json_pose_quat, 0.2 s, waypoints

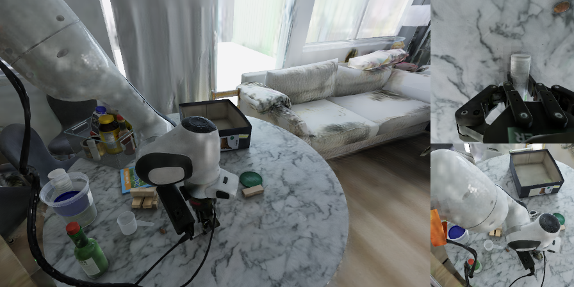R 493 -278 17, 0 0 -100, 43 90 1, 29. Camera 200 -513 570, 68 46 -57, 56 -83 1
{"arm": {"position": [0.493, -0.278, 0.017], "rotation": [0.002, 0.220, 0.975, 0.002], "gripper": 0.029}}

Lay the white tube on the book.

{"arm": {"position": [0.492, -0.277, 0.021], "gripper": 0.000}}
